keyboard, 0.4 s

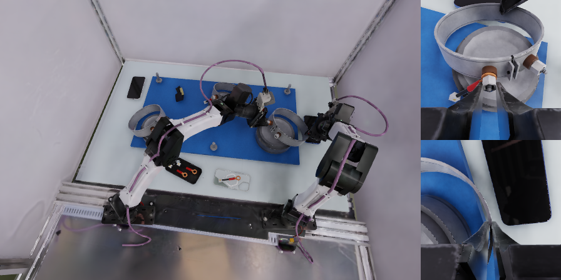R 419 880 498, -2 81 59, 87 30 -39, 5. L 221 815 518, 91 40 5, 11 -13 -99, 16. Camera 937, -1 88 47, 100 1 0

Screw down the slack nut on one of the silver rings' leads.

R> x5 L> s2 i43 e19 j3 x16
